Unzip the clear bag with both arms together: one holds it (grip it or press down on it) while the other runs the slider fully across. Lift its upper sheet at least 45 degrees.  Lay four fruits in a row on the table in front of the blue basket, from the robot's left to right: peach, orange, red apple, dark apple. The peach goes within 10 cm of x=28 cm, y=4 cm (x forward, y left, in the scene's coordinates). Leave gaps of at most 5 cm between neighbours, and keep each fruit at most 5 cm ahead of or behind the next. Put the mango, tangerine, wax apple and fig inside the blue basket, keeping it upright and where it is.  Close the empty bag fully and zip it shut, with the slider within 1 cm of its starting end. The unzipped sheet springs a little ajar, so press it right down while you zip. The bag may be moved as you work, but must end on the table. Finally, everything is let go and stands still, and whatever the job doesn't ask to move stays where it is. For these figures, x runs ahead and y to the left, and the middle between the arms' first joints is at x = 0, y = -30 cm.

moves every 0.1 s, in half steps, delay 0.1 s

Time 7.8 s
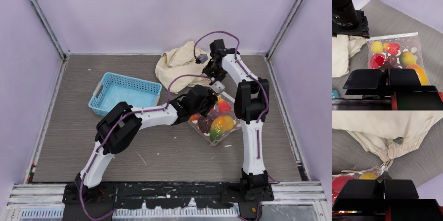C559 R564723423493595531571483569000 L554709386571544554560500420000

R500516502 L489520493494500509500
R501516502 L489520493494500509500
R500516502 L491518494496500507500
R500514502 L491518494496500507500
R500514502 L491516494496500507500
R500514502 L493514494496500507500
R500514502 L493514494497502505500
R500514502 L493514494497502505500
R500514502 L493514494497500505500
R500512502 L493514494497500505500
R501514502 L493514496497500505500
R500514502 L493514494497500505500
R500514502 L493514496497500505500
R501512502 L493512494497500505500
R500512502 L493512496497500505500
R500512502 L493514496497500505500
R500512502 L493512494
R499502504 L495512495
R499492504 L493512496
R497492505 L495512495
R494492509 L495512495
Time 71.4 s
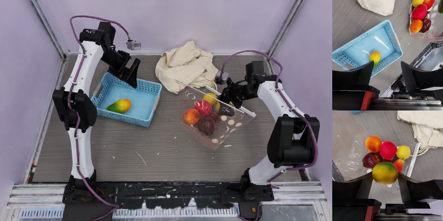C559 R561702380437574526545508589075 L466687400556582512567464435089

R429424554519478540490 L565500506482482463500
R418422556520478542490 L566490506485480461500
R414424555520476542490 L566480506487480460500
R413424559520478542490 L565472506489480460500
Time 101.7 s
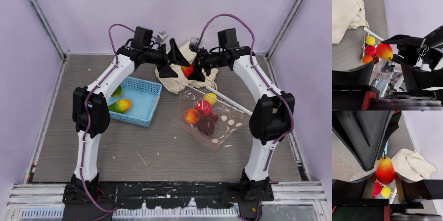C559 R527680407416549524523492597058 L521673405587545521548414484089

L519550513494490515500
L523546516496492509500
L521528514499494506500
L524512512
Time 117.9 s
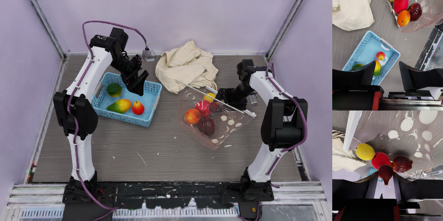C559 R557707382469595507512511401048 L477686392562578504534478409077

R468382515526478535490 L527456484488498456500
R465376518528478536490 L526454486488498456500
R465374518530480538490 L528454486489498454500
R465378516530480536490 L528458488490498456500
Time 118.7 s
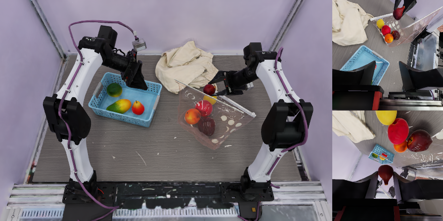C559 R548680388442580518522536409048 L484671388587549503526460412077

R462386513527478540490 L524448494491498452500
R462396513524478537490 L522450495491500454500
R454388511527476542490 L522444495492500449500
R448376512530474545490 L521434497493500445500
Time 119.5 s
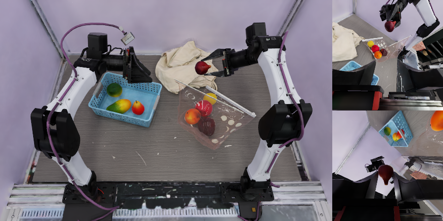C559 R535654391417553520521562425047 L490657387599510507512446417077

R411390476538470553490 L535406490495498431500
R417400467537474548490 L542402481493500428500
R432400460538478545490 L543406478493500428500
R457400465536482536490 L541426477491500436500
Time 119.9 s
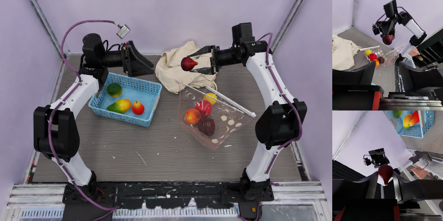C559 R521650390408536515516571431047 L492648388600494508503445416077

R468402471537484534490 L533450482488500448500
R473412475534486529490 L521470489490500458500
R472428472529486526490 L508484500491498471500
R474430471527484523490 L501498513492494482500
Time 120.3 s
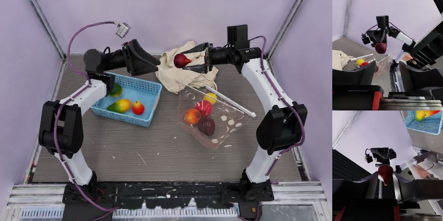C559 R516645389404525515511577437047 L496640383597477504491445417077

R481430470528486521490 L503512521489492487500
R487432470528486521490 L504522526488492491500
R487438470524488518490 L505526528487492493500
R487438468524486518490 L505528528487492495500
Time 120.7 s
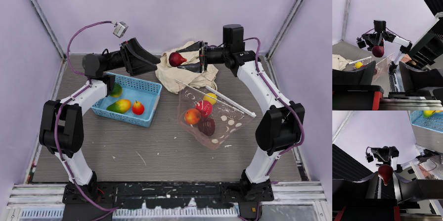C559 R513643389403520513508580440047 L496638383596474505489446416077

R488436466525488516490 L505520522491494496500
R496440468523488514490 L501508511497496497500
R501446469522490512490
R505448470520490509490 L500496498
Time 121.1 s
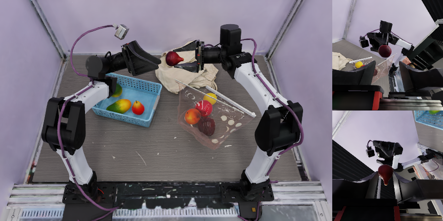C559 R510641388402516512506582443047 L496642386595472509491442419077

R507450471518492509490 L501498496
R507452471518492509490 L501498496
R507452471518492509490 L499498496
R507456473517492508490
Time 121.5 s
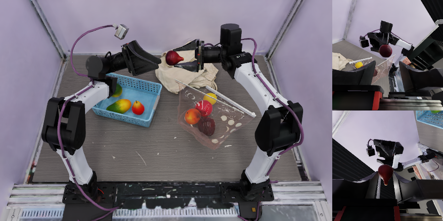C559 R510639387402514511506583445047 L497642386595472509491442419077

R505468481513494505490
R502486490506496501490
hold
R500506508
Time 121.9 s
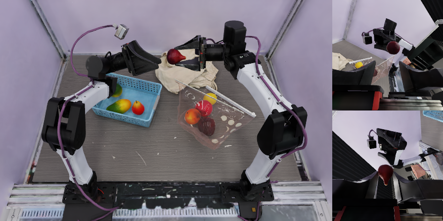C559 R511635384401510508505587450047 L497642386595472509491442419077

R500508508
R500506508
R500506508
R500506508
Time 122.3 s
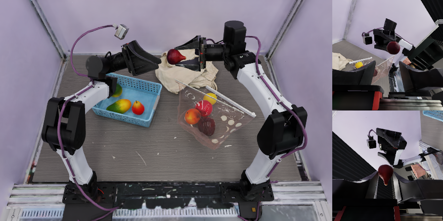C559 R511634384401511508505586450047 L497642386595472509491442419077

R500508508
R500510510
R498510508
R498510508
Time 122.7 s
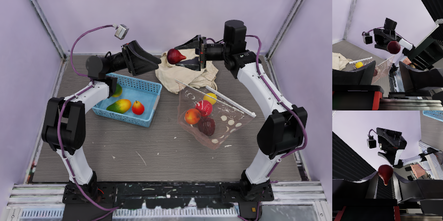C559 R511634384401511508506586450047 L497642386596472509491442419077

R499506506
R501504504
hold
hold
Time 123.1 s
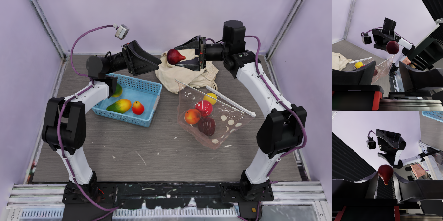C559 R511635384401511508506586450047 L497642386596472509491442419077

hold
L512472495
L523448491
L539446493
L548448499
L545464509
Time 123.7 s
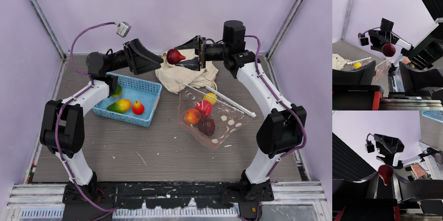C559 R511635384401511508506586450047 L501636383596473506489444418077

L538480520495496497500
L534484523494494499500
L529484524497494497500
L527486523497494497500
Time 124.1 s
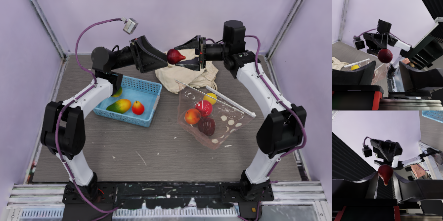C559 R511635384401511508506586450047 L505634382596473506489443418077

L527490523497494497500
L527490525495494497500
L527490523497494497500
L525494525497494497500
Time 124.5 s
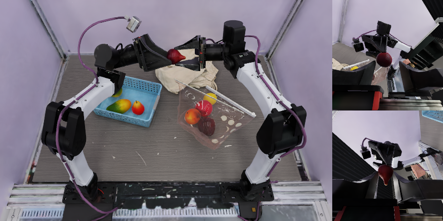C559 R511635384401511508506586450047 L508632382596473506489444418077

L518498525495494497500
L515502524495496497500
L512502526494496499500
L513502524496496499500
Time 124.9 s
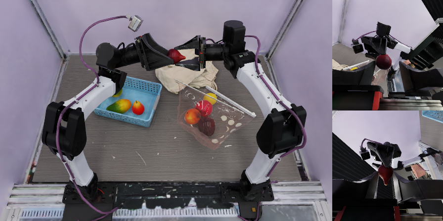C559 R511635384401511508506586450047 L509632382596473506490444418077

L513502524496496499500
L509506521
L506508516
L504506509
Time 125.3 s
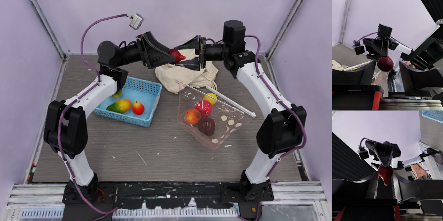C559 R511635384401511508506586450047 L510632385596473508490443419077

hold
L500494498
L499496496
L499498496
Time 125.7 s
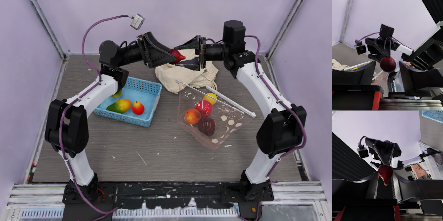C559 R511635384401511508506586450047 L510632386596473509491442419077

L499498496
L499498496
L499498496
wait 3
L499498498500500498460
L499498496500500498460
L499498498500500500461
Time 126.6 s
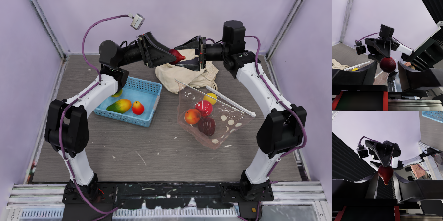C559 R511635385401511508506586450047 L510632386596473509491442419049

L499500498500500500478
L499500498500500500478
L499500498500500500478
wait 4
R498500500500500502518
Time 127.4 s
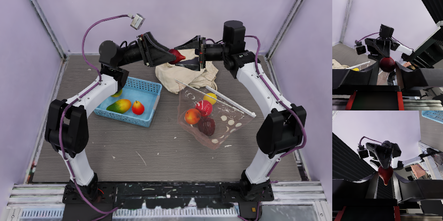C559 R511635385401511508506586450047 L510632386596473509491442419049

R500500500500500502518
R500498500500500500516
R500494498 L499496498
R500494498 L499496498
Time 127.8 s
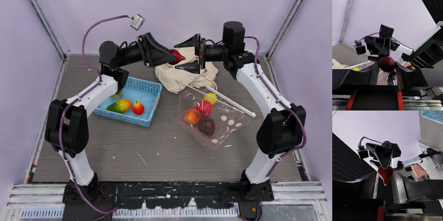C559 R511636385401511508505586449064 L510633386596473509491442419049

R500494498 L499496498
R500494498 L500496498
R530490495
R559486494
R556486491
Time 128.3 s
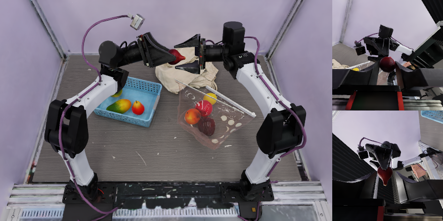C559 R512637385401512509506585447064 L510632386596473509491442419049

R571486487506500493500
R572486475510498486500
R576504478511496474500 L476510498499500504490
R578540486507498463500 L449520498500498508490
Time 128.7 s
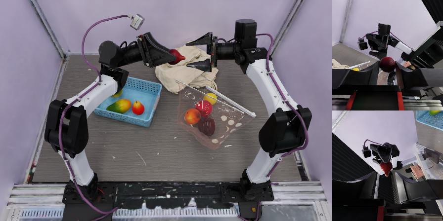C559 R524633386402517514508587452064 L510632386596473509491442419049

R555568493496498466500 L445520497500498508490
R546608499487500462514 L441534504502494517490
R541616500486502457514 L449550508503492528490
R540596504496502460510 L459562508501494531490
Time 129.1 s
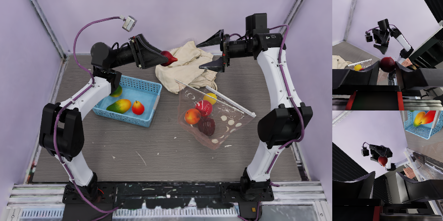C559 R531641387407533514522585452077 L502635385597478512497443418049

R546592507500504459500 L463582518497492536490
R548596508502504457500 L469600525494490540490
R543588509502504459500 L474606529493490537490
R544596513500504457500 L476612529492490539490
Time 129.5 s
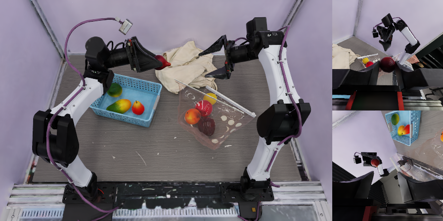C559 R537651388415549518537580453077 L498644388598493518511444418049

R544606513498506456500 L474610531494488542490
R543602511498506460500 L474592529497490536490
R545608511496506458500 L471588532501488539490
R548600514503506455500 L470594536501486539490
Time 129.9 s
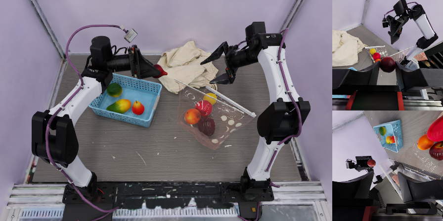C559 R542664389426564519549571450077 L495657390597510523525446420049

R542584514508506459500 L473590534499488537490
R542590513509506457500 L472600536497488538490
R542588513509506455500 L471606540496486540490
R539572510512504460500 L472598536495488536490
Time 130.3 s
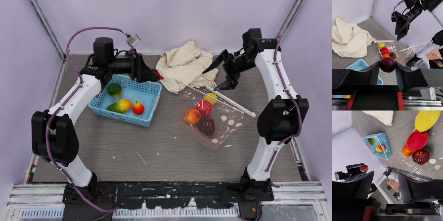C559 R546676391438576520559562448077 L492666393592524530538452421049

R539568510514504458500 L470598536495488536490
R537568509517504457500 L470598536497488536490
R533562508516502459500 L475588535498488534490
R533566510515502456500 L472592536500488535490
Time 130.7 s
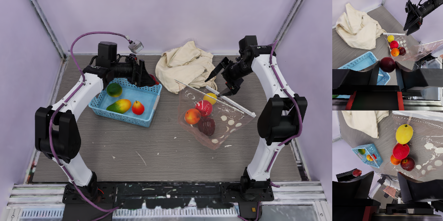C559 R552691392456587523569549446077 L487680398583542537553461425049

R535570515515502454500 L474596537497488536490
R533566514514502458500 L477590534498490534490
R531570518515504456500 L477598534495490536490
R529572526515504454500 L475600533497488538490
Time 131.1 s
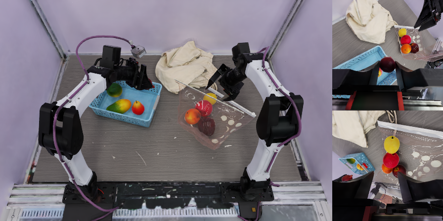C559 R555702393473593525576537446077 L483691401572555542564471429049

R523568524515504456500 L478590532498490534490
R517546521512504468500 L478594532498488534490
R515530514507504479500 L476600531497488536490
R514520510503504488500 L477594527498488533490
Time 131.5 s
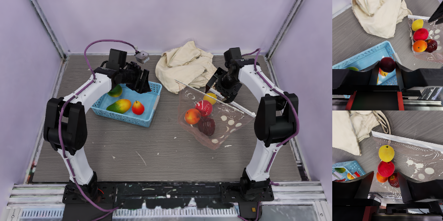C559 R557708395487594531581528449077 L479702405559566547573483433049

R510518502500504492500 L482594522498490533490
R509518498498502493500 L485588519499490529490
R507518498498502493500 L489584518500492527490
R505518495497502495500 L490580514499492522490
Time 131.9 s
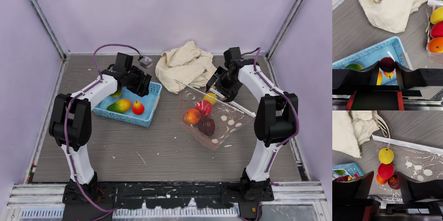C559 R557708396489594532581527448077 L477711407545574550578495437049

R503516497 L493570513498494518490
R499512496 L494562509497496512490
R498506500 L498554508497498505490
L501552504
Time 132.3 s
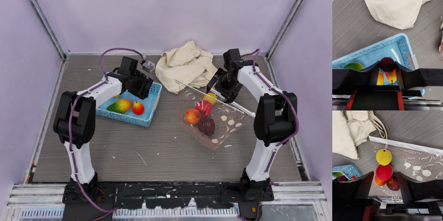C559 R558710396491595531581525447077 L475716408539577552580501440049

L503554503
L503550503
L504548501
L504548501
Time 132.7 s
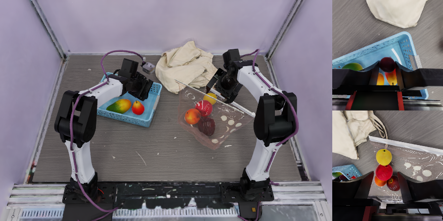C559 R558711396491595531581525447077 L475719408538577552580501440049

L504544501
L506542501
L506536501
L504534501496502501516
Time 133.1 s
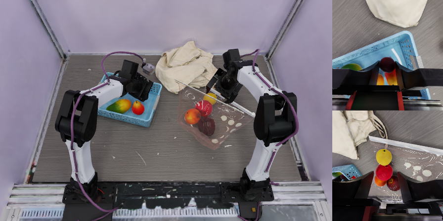C559 R558711396491595531581525447078 L475721409538577552580502440049

L504534499496502501516
L504534499494502500515
L505532497494504500500
L503522495
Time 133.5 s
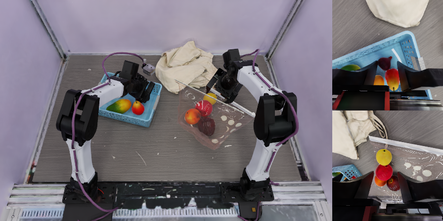C559 R558711396491595531581525447078 L475724409537578551580501440064

L503506497
L504496499
L504494499
L504494499
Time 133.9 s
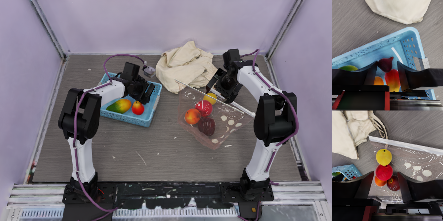C559 R558711396491595531581525447078 L475726408537578550580501439064

L502494500
L502494500
L500494502
L500494502
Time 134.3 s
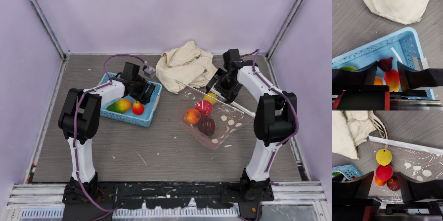C559 R558711396491595531581525447078 L476726408538578549579500439064

L500494502
L500496502
L500496502
L500496502
L500496502
L500496502
L500496502
R493516519502500500500 L500466502
R486532538506500501500 L500436502
R485536544506500501500 L500426502
R487538542506500501500 L499402504
R491530535508500500500 L498396500
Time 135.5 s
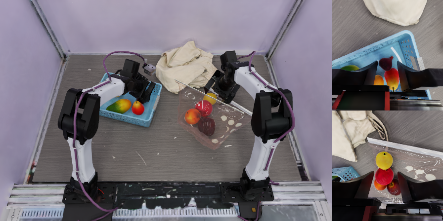C559 R557717398491595529582524447078 L476721409538579549579500439064

R494518533510502500500 L497408495
R493516527508502500500 L496418491
R497518520 L495432488
R499520514 L495442486
